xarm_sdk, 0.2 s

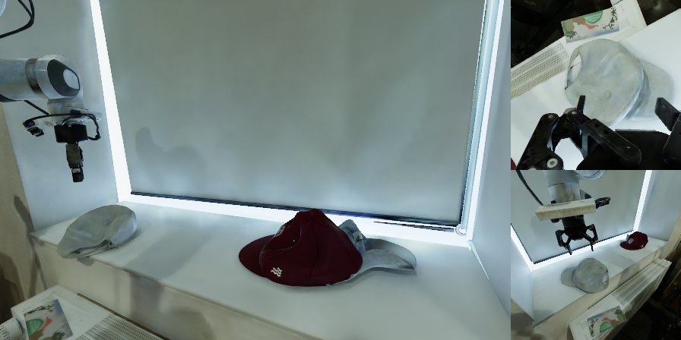R 598 262 180, -11 -7 -99, 65 75 -12, 87. Camera 57 -441 339, 94 28 -21, 28 -96 -5
arm.set_servo_cartesian([597.6, 262.5, 180.4, -173.0, -2.2, 139.2])
arm.set_gripper_position(848)

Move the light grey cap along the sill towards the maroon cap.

arm.set_servo_cartesian([620.8, 275.5, 168.5, -170.3, -0.9, 136.7])
